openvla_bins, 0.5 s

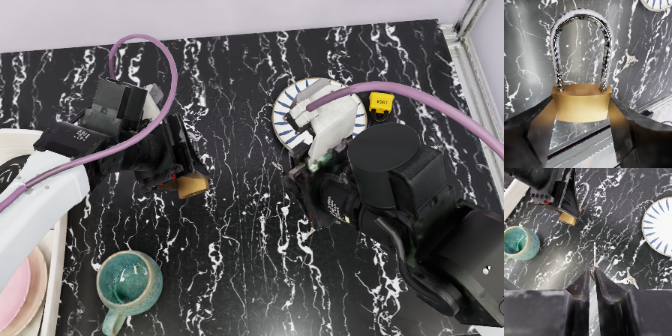R 50 13 566, -57 -36 74, 77 -55 32, 6. L -108 13 771, 46 3 89, 84 -34 -42, 57. Camera 847, -1 -42 -91

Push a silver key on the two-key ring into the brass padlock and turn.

124 125 128 126 128 129 0 143 117 94 140 164 78 47
